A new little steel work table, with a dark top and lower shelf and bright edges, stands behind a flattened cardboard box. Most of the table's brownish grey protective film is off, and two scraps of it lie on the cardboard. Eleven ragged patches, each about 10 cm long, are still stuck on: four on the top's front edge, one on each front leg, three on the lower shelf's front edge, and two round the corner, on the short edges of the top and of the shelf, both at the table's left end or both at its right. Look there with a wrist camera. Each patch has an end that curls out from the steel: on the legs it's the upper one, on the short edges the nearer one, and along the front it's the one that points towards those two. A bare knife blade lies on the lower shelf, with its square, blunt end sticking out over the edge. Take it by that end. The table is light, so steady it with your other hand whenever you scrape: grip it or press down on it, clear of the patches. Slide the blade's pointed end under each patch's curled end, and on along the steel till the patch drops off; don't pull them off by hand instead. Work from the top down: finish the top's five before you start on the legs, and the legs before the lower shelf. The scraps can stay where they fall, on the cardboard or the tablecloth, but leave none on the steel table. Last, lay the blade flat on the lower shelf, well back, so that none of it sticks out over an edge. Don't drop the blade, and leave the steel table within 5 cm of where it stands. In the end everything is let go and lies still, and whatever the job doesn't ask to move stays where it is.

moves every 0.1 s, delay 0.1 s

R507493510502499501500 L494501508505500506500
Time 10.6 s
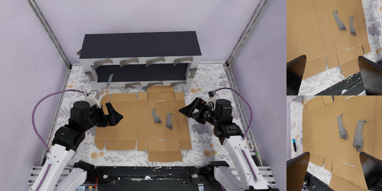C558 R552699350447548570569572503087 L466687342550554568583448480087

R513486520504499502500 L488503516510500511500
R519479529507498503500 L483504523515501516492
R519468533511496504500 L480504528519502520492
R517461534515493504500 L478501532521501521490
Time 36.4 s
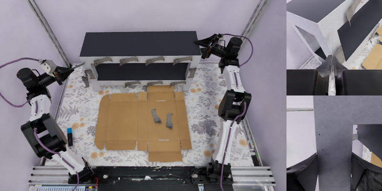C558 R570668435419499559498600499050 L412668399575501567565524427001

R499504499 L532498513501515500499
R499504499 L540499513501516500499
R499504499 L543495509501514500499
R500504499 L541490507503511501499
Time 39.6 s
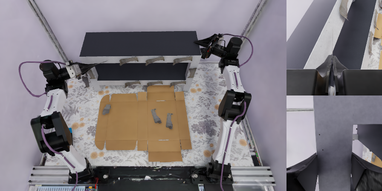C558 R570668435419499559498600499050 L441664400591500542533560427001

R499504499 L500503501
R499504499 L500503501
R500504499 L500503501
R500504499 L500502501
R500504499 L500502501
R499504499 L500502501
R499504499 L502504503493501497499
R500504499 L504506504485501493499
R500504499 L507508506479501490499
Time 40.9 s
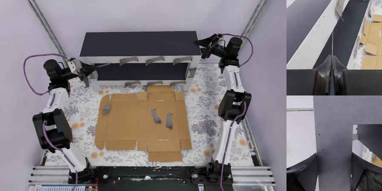C558 R570668435419499559498600499050 L443669401591501540538535414001

R500504499 L525495516491500495499
R500504499 L534492513497500498499
R499504499 L540489510
R499504499 L541488507
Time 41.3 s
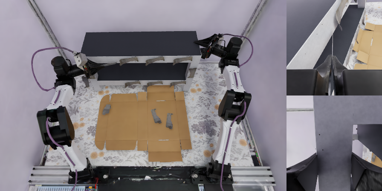C558 R570668435419499559498600499050 L452670404592501539537522410001

R499504499 L540486506503498500499
R500504499 L526483505505497500499
R500504499 L520484504506497501499
R500504499 L515484503508497501499
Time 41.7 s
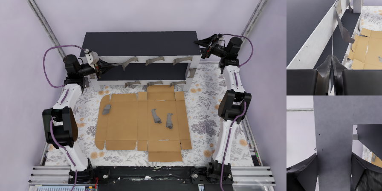C558 R570668435419499559498600499050 L465670404593501537536518409001

R499504499 L512483502510497502499
R499504499 L511481501513496503499
R500504499 L511481500517496505499
R500504499 L509481499521496507499
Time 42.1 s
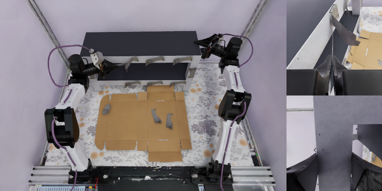C558 R570668435419499559498600499050 L469670404593502537536520409001

R500504499 L510481497527497509499
R499504499 L510480496531498511499
R500504499 L511480495534499513499
R499504499 L511480494536500514499
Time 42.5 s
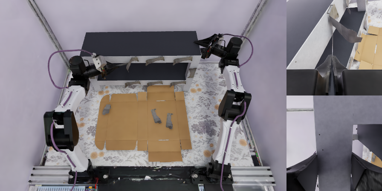C558 R570668435419499559498600499050 L470670403592502540537535414001

R500504499 L512480493537501514499
R499504499 L512480492537502514499
R500504499 L508481493526501509499
R500504499 L503482495516500504499
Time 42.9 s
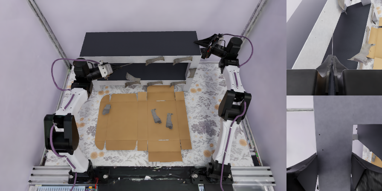C558 R570668435419499559498600499050 L473669401592503539530559425001

R500504499 L502483496503499498499
R499504499 L504485495493500494499
R499504499 L504485495494500494499
R499504499 L503485495497501495499
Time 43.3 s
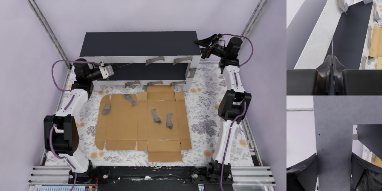C558 R570668435419499559498600499050 L474669401591503540531559425001

R500504499 L502484496501501497499
R500504499 L502483497503501498499
R500504499 L501484497505501499499
R499504499 L501483497505501499499
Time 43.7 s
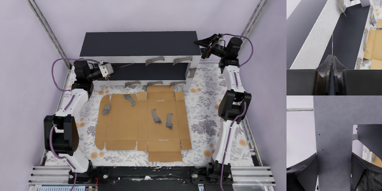C558 R570668435419499559498600499050 L474669401591503541533553422001

R499504499 L501484497506501499499
R499504499 L501486497505501500499
R500504499 L501488498504501500499
R500504499 L501493499
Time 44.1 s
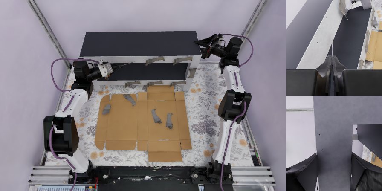C558 R570668435419499559498600499050 L474666400591501541533556424001

R500504499 L500497500
R499504499 L500498501
R499504499 L500498501
R499504499
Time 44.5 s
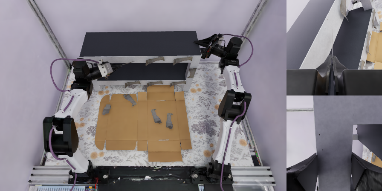C558 R570668435419499559498600499050 L474665400591500541533557425001

R500504499
R500504499 L500503500
R500504499 L500503500
R499504499 L500503501
R499504499 L500503501
R500504499 L500503501
R500504499 L502505502492500497499
R500504499 L504507504485500494499
R499504499 L506509505478500491499
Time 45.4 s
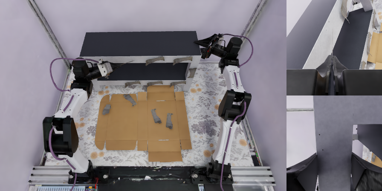C558 R570668435419499559498600499050 L474664400592500540533556424001

R499504499 L508513507473500489499
R500504499 L512518509472500489499
R500504499 L514518511473499489499
R500504499 L522514514480499492499
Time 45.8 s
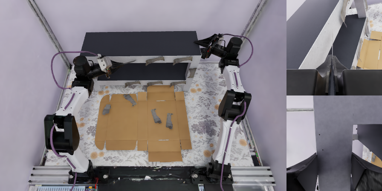C558 R570668435419499559498600499050 L477665401592500539536538415001

R499504499 L528509516486499494499
R499504499 L535505514492498496499
R499504499 L539505511494497497499
R500504499 L541505508494496497499
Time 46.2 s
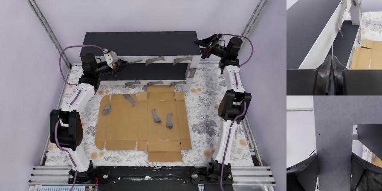C558 R570668435419499559498600499050 L486665403593499537535527411001

R500504499 L539504509495496497499
R500504499 L526506510495495498499
R499504499 L518509510496495499499
R499504499 L513510510498495500499
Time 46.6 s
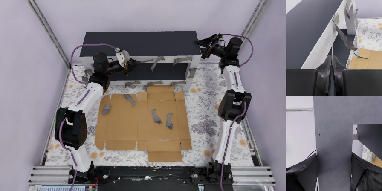C558 R570668435419499559498600499050 L499663402594498535535527410001

R499504499 L513509508500495501499
R500504499 L514508507502496502499
R500504499 L513508505507496505499
R500504499 L510507505512496507499
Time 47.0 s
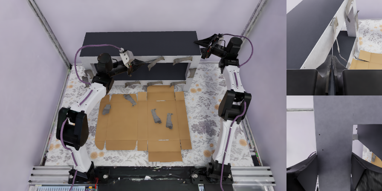C558 R570668435419499559498600499050 L503663402593498537536528411001

R500504499 L506507504518496509499
R499504499 L503505503521496511499
R499504499 L502505500524496512499
R499504499 L502505497525497513499
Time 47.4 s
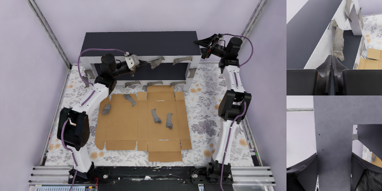C558 R570668435419499559498600499050 L506664402593498538535543417001

R500504499 L501504494526497513499
R500504499 L500501493527497513499
R500504499 L500500494516497508499
R499504499 L500501496506497503499
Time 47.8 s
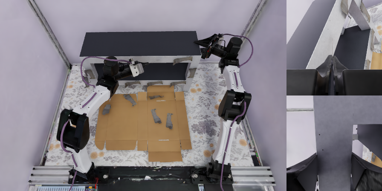C558 R570668435419499559498600499050 L508665401593500537529564429001

R499504499 L500503498493497497499
R499504499 L500505498484497493499
R500504499 L499505498485498493499
R500504499 L499504498488498495499
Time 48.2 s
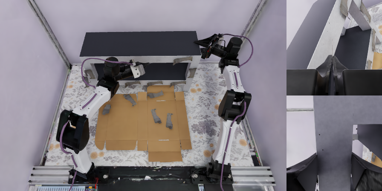C558 R570668435419499559498600499050 L509664400592500538530563428001

R500504499 L499503499493498497499
R500504499 L499503500495498498499
R499504499 L498503500497498499499
R499504499 L498503500497498499499
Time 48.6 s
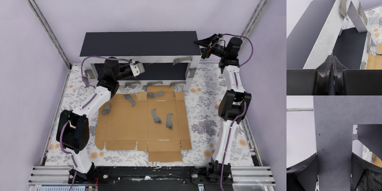C558 R570668435419499559498600499050 L509664399592500538531558425001

R499504499 L498503500
R500504499 L499502500
R500504499 L499503499
R500504499
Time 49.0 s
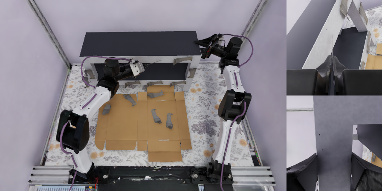C558 R570668435419499559498600499050 L508665400592500540533556424001

R499504499
R499504499 L500497499
R499504499 L500496499
R500504499 L500496499
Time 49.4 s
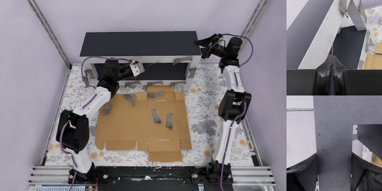C558 R570668435419499559498600499050 L508666400592500540533555423001

R500504499 L500497500
R500504499
R499504499
R499504499
R499504499 L504502502494500497499
R500504499 L508504503487501493499
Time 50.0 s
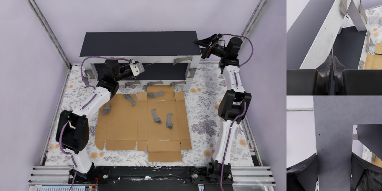C558 R570668435419499559498600499050 L508665400592500540533555424001

R500504499 L511506505480501490499
R500504499 L514509508476500489499
R500504499 L518511512476500489499
R499504499 L520516515475500489499
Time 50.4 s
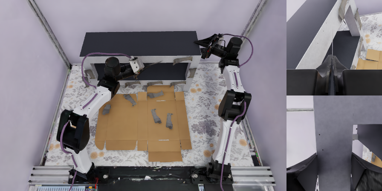C558 R570668435419499559498600499050 L510665399592499539536541416001

R499504499 L525515517481500491499
R499504499 L529512519488499493499
R500504499 L537506516493499495499
R500504499 L543502513497499496499
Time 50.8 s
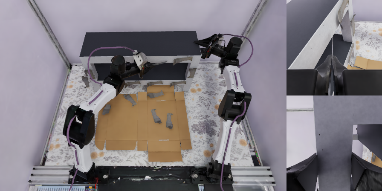C558 R570668435419499559498600499050 L517667402592499539538523410001

R500504499 L546501510498499496499
R499504499 L544504509497498496499
R499504499 L530509510497497497499
R499504499 L522511511498497499499
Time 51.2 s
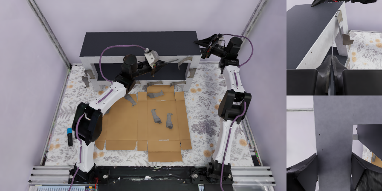C558 R570668435419499559498600499050 L532665402593494537537522410001

R500504499 L516510511500496500499
R500504499 L517506510503497501499
R500504499 L516507509504497502499
R500504499 L517509506509497505499
